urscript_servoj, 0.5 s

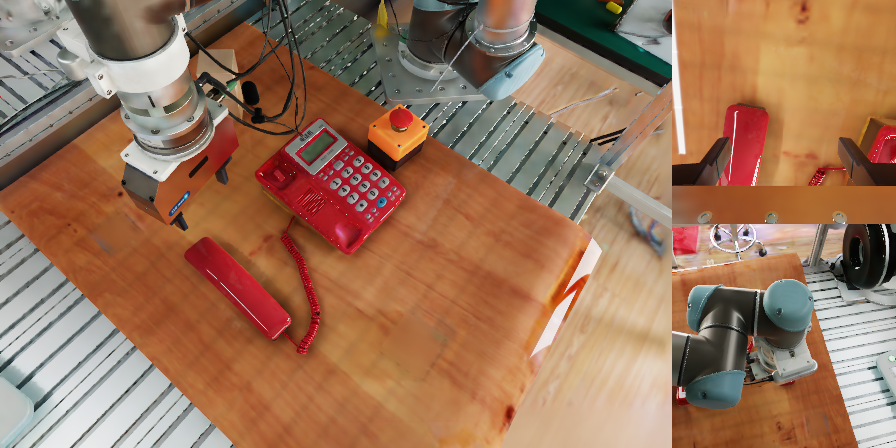R joints -17 -78 93 -104 -90 67, 568 -51 103, 0 0 -100, -99 -12 0, 82. Camera 731 300 653, -40 -28 -87, -62 78 3
servoj([-0.2912, -1.3678, 1.6285, -1.8175, -1.5667, 1.1733])
rq_move(61)

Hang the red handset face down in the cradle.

servoj([-0.1085, -1.2369, 1.5577, -1.8791, -1.5615, 1.5460])
rq_move(59)
